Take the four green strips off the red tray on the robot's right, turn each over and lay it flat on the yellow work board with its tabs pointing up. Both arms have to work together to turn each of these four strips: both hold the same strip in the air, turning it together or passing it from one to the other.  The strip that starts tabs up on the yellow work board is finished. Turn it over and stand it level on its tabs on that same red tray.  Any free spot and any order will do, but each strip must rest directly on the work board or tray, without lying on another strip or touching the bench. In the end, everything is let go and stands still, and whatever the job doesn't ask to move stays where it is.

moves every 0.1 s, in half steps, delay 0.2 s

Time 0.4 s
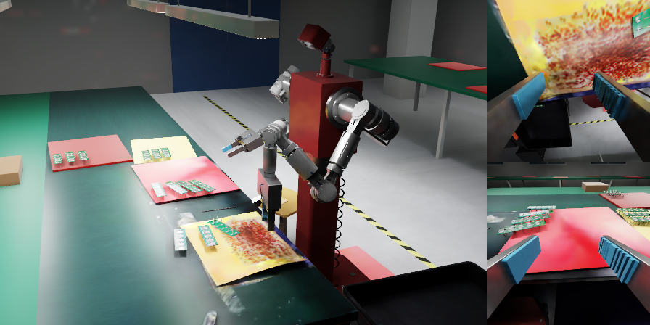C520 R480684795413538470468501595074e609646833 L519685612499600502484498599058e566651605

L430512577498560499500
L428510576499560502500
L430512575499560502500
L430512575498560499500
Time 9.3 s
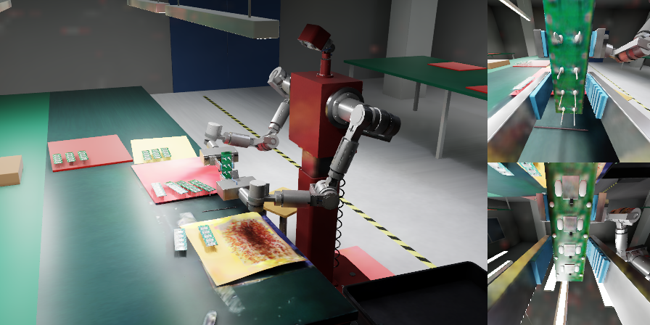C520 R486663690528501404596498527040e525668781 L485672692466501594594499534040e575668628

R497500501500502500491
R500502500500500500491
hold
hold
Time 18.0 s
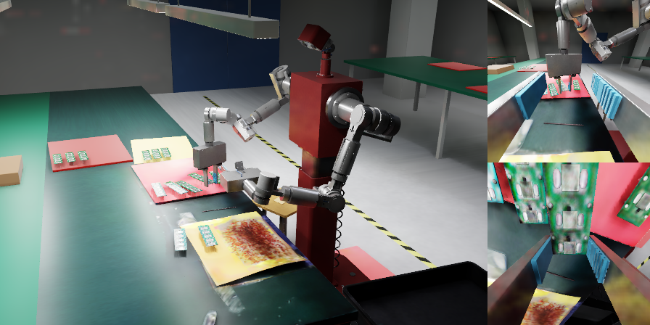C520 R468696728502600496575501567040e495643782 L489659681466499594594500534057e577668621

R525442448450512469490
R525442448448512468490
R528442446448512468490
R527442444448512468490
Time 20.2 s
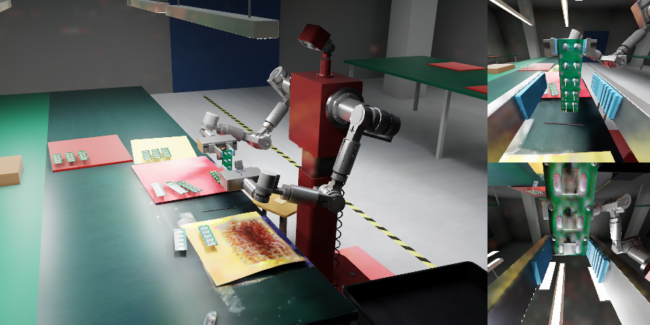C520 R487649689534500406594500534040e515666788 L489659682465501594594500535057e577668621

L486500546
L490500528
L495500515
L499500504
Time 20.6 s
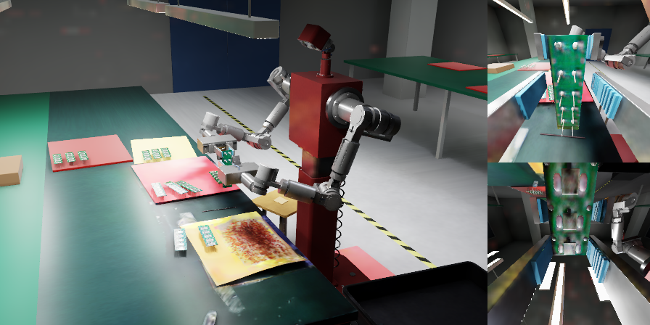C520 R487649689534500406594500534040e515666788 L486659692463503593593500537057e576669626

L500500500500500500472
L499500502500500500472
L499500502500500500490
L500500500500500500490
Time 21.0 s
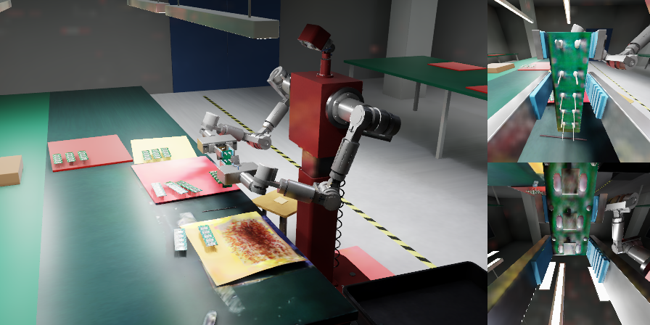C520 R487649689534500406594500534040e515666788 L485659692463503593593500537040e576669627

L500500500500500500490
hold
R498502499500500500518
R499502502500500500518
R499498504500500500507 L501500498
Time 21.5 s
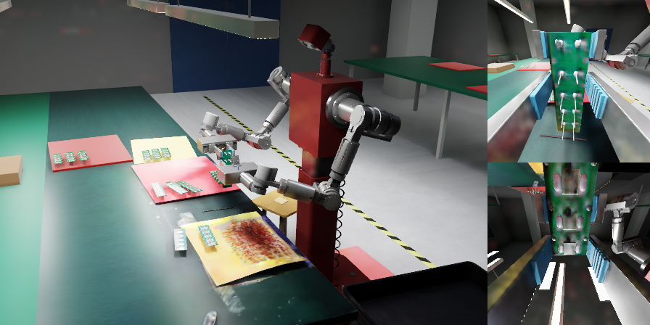C520 R487649689534500406594500534046e515666788 L485659692463503593593500537040e576669627

R498500506 L501500496
R489504526503500503500e481498534 L512504479496500499490
R480508544509500505500e470496547 L521508461491500497490
R466524552524496515500 L526526458472500490490
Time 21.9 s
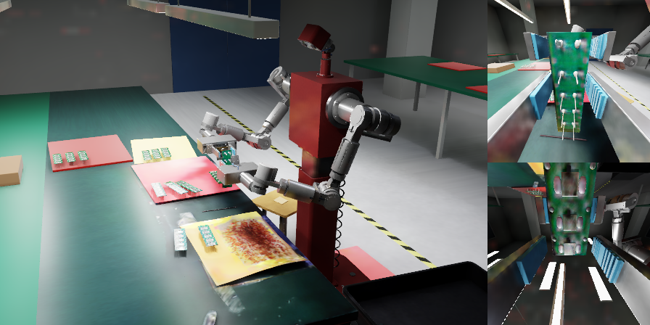C520 R486650691534501406594500534057e513665790 L485659692463503593593500537040e576669626

R459536553537492526500 L531542462457502484490
R454538549546492532500 L530550470447502483490
R456544544552492534500 L529556479442502479490
R455546541551492535500 L528558476440500478490
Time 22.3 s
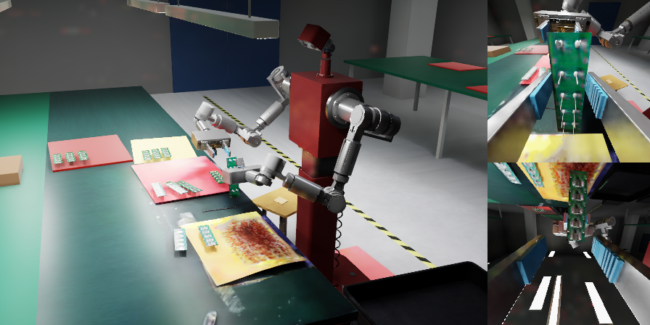C520 R479655701536525410592505538057e503660797 L491665684465528589593500537040e577667618

R455544541551492535500 L529558479441502481490
R455542541552492534500 L527556478441502481490
R457544542552490534500 L529556479440502478490
R457544542552490534500 L529552479440504478490
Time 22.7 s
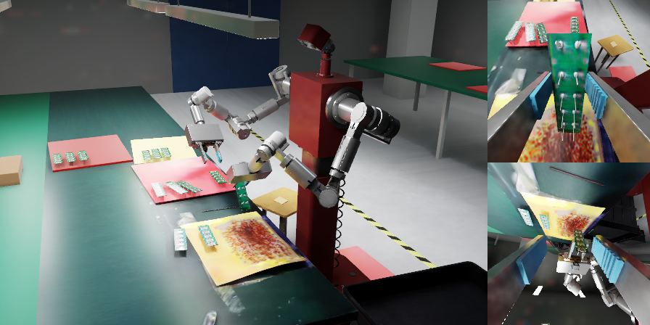C520 R470666711529566431587512548057e491646797 L498678680475570567593500536040e569659612

R457544542552490534500e493458449 L531552479442502479490
R457544542552490534500e503466444 L531552479444502480490
R457544542552490534500 L528550480444504480490
R466544535543492528500 L524556481457502484490e480502567
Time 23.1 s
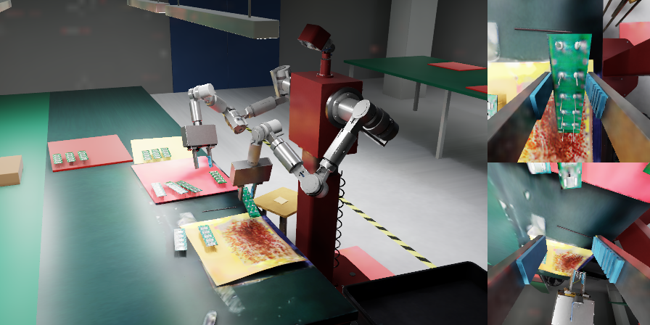C520 R460676720512593464580512558057e488636789 L505690675490595530594499534040e557650618

R472544524532494522500 L522560487470502489490e503526556
R485540512517496511500 L517542495487500495490
R495534502506500502500 L508522496
R497520501 L503508499
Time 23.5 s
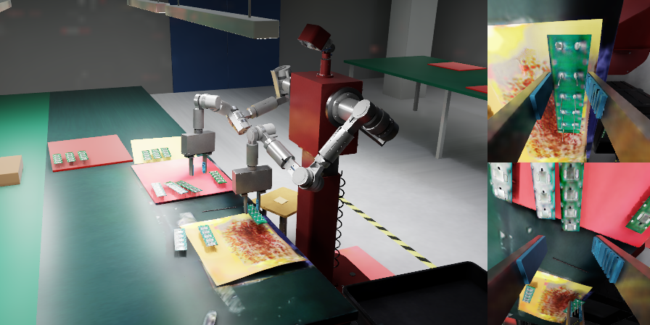C520 R453685727495600493575509566057e491633779 L510703671501600502594499533040e552650629

R499508502 Le508516520
Le507514522
hold
hold
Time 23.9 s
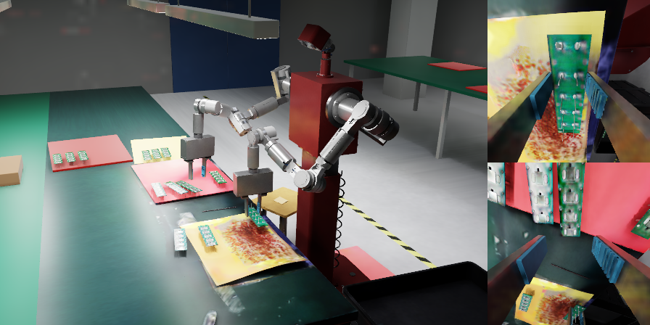C520 R453689727494600494575508565057e491635779 L511705671500600501594499533040e554652631

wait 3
R500512500 L500504500
R500526500 L501510498498500499490
R500548500 L501518498
R497564501 L498522499
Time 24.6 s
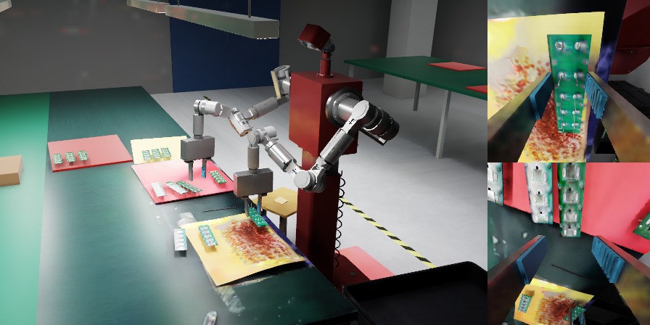C520 R453690727494600494575508566057e492636779 L511705671501600501594499534040e554653631

R499550502 L501522498e514518516
R500532500 L501518498e514518520
R501516498 L502512501
L502508501
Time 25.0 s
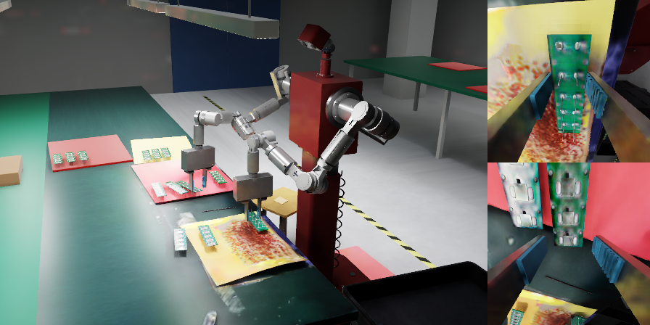C520 R453701727495600494575508566057e494640780 L511709671501600500594499533040e556655633

hold
hold
L500498500500500500518
L500498500500500500518
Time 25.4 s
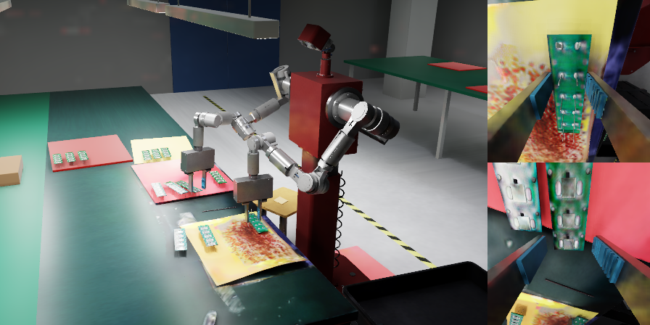C520 R452702727494600495575508565057e494640780 L511711671501600500594499534040e557657634

L500498500498500499507
Le500502511
hold
hold
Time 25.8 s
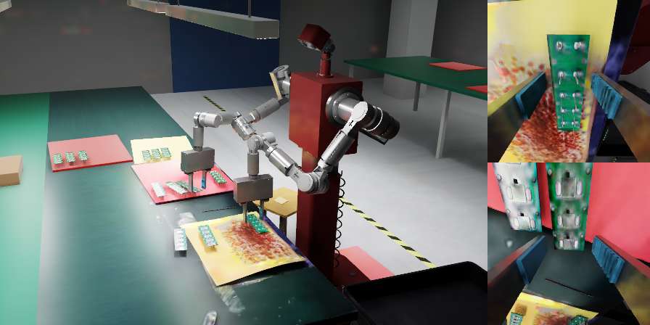C520 R452702727494600495575508565057e494640780 L511711671501600500594499533057e557657634

hold
hold
R498504499
R496506499
R498512499
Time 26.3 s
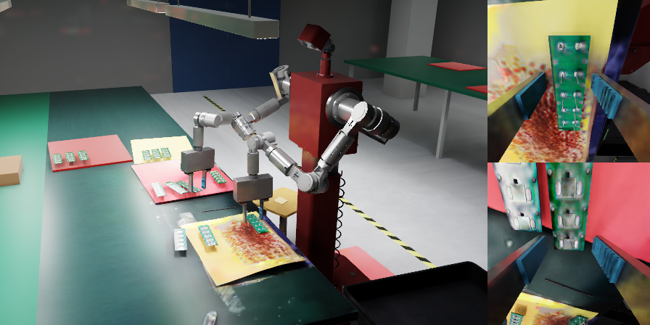C520 R452703727494600495575508565057e494640780 L511710671501600499594500533057e557657635

R501518498
R500514500
R500510500
R500506500
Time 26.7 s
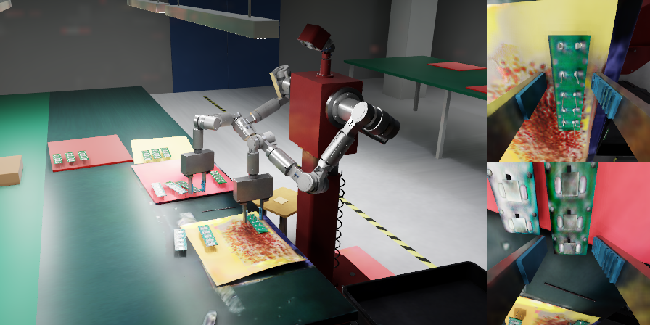C520 R452705727494600495575508565057e495641779 L511710671501600499594499534057e557657635

hold
R500500500502500501473
R500500500502500501473
R501500498500500500490
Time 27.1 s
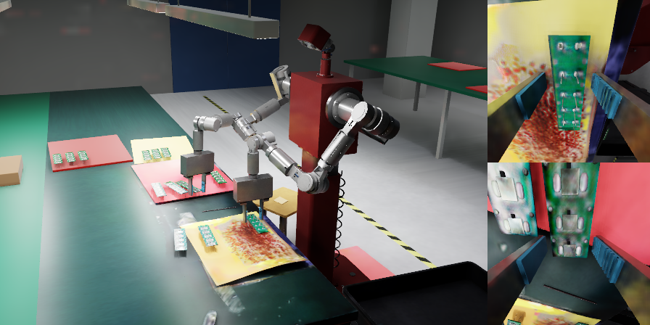C520 R452706727494600495575508565049e495641779 L511710671501600499594499534057e557657635

R500502500500500500491
R500500500500500500491
hold
R500490500 L500490500
R500478500 L500478500
R501456498 L497456501504500501500
R503436497496500499490 L497438501
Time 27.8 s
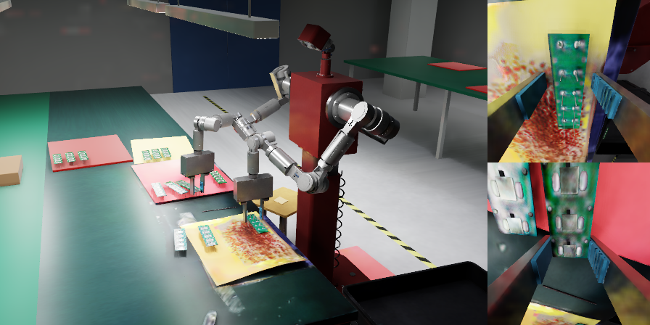C520 R452706727494600495575507566040e495640779 L511709670501600499594499533057e557656635

R515434482481504489490 L490436505521500507500
R526436469468508482490 L481440510536500513500
R538438459458510476490 L477448511547500517500
R546442451450510469490 L471450515556500520500
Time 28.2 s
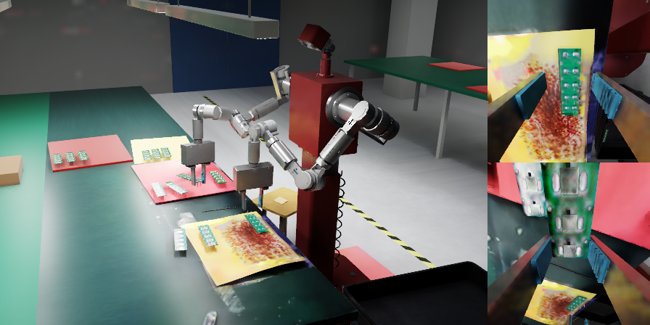C520 R455693724500599486577509564040e492638781 L509696672497599511594499533057e556655633

R546442451446510468490 L472450513559498519500e546526449
R546442449448512468490 L472450513559500519500e547528458
R548442449448512468490 L472448513558500521500
R547440451448512468490 L472448513559498519500
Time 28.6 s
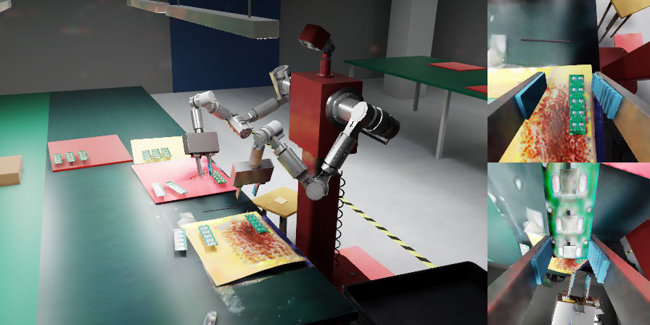C520 R464679713518585450584514553040e493644788 L503685675483585550595500533057e564660624

R547442451448512468490 L472448513561498520500
R547444451448510468490 L473446511561498520500
R547444451448510468490 L471446511559498519500
R547442451448512468490 L471448511559498519500
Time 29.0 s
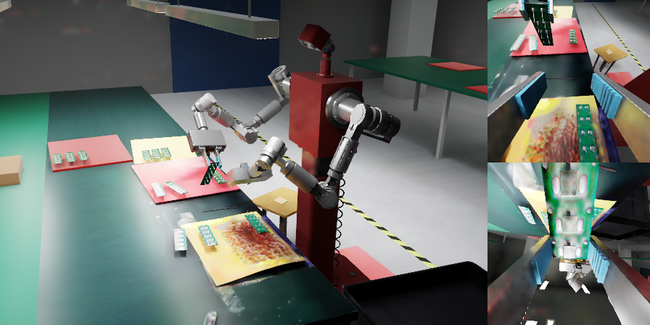C520 R474666702528552419591511539040e501656792 L497673678472551581595501532057e573666623

R544448456453510470490 L476452513553500517500
R538452460458508474490 L480460510546500514500
R523468477474506484490 L487474506527500508500
R512486490488502491490e512510515 L495488502512500502500
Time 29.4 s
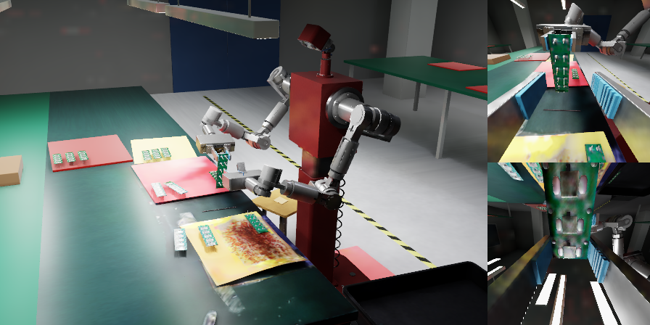C520 R484654692528512405596503529040e514666790 L491663680467509594594501533057e576668628

R504494495495500496490e497504520 L498496499
hold
hold
hold
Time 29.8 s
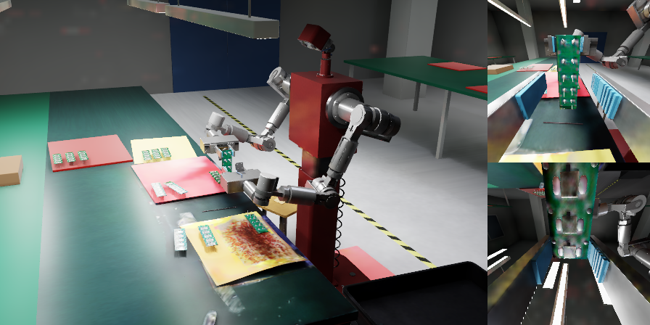C520 R487650689527500404596500527040e519669790 L490660681467499594594501533057e575668630

L496496511498500499500
L490494522496500499500
L482494543
L479494558496500499500
L483496547e496500505
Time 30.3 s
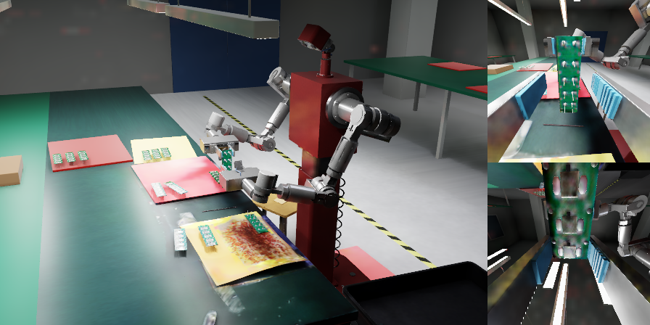C520 R487650689527500404596500527040e519669790 L488659684466501594594501534057e574668631

L489498530e501500492
L496500516
hold
L500500500500500500472
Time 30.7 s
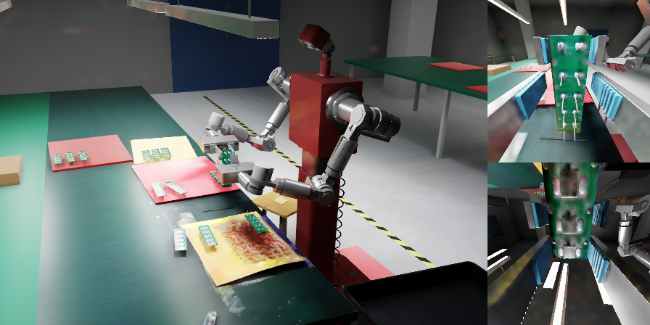C520 R487650689527500404596500527040e519669790 L485658693466502594594501534057e572668633

L499500502500500500472
L499500502500500500490
L500500500500500500490e504502489
L500500500500498500490e504502489
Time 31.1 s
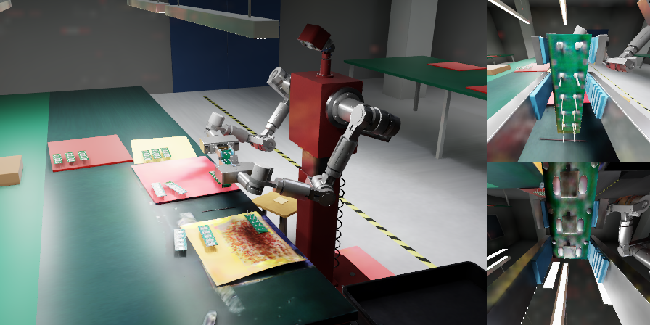C520 R487650689527500404596500527040e519669790 L485658693466502594594501534040e572668633

hold
hold
hold
hold
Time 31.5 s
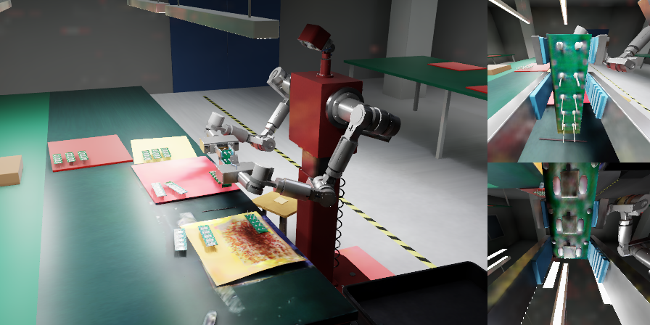C520 R486650689527500404596500527040e519669790 L485658693466502594594501534040e573668632

R500500500500500500518
R499500502500500500518
R499500504500500500507 L501500498
R500500506e492502523 L502500494
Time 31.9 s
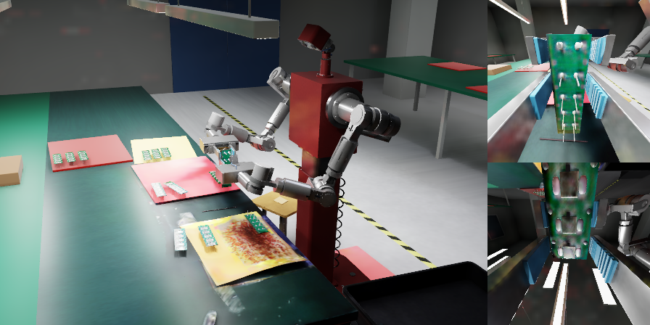C520 R486650689527500404596500527054e519669790 L484658693466502594594501534040e573668632

R488504528503500503500e479500539 L512506472494500498490e509498463
R476510549509500505500 L522508451491500497490e517498449
R454526562524500515500 L535526434474500490490
R436540570537498526500 L543542422457500484490
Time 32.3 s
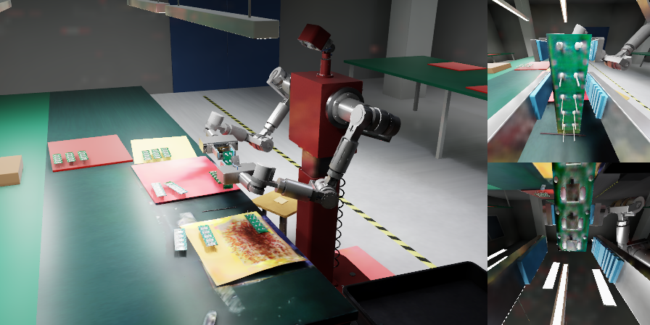C520 R485651693527503404596500527057e515668795 L486659689466505594594501534040e574667627

R427548571548496532500 L548552422447500481490
R423552566551496535500 L549558422442500479490
R419552564551498535500 L548556426440500478490
R419552564551498535500 L550556427439502480490
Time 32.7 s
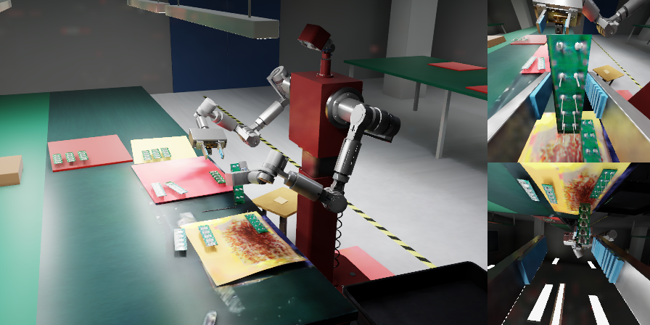C520 R471660707525536410594511531057e502660803 L496668674469539587594499534040e577664613

R419548564551496535500 L551556425441502481490
R421548565551496535500 L549554422442500479490
R421550565551496535500 L551554425440500478490
R421550565552498534500 L549552424441500481490
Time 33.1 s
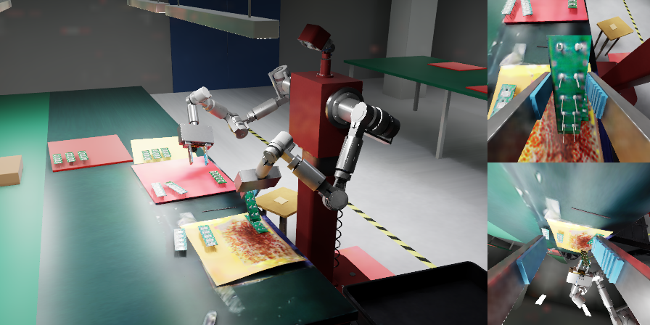C520 R454672721512572432589522540057e490647804 L507680658479577560594499533040e575657602

R421550565551498535500e491474465 L551552425442502479490
R421550565551498535500e501486462 L549552424442502479490
R436550547541498528500 L545558433457502484490
R450550531529496519500 L538562442470500489490
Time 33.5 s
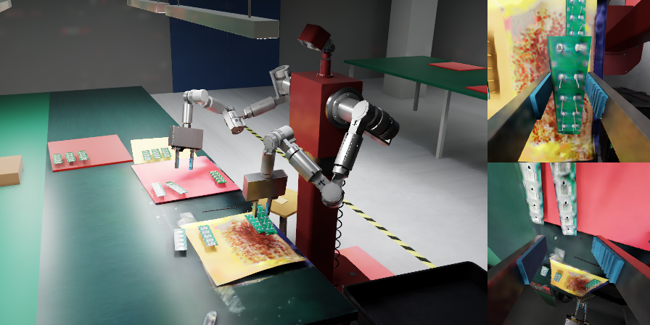C520 R436683736490594466581527552057e486639800 L518692641494598520594499534040e571651598

R471540515516498510500 L526544463485500495490
R489528502 L512522483
R496516499 L505508493
R500508500e509510488 Le502508507
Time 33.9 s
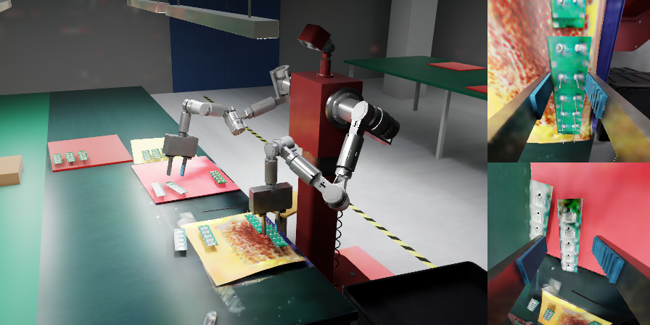C520 R427692742479596484577527558057e487638795 L525703631501600501594499533040e572652597

R500502500e509508488 Le499508508
hold
hold
hold
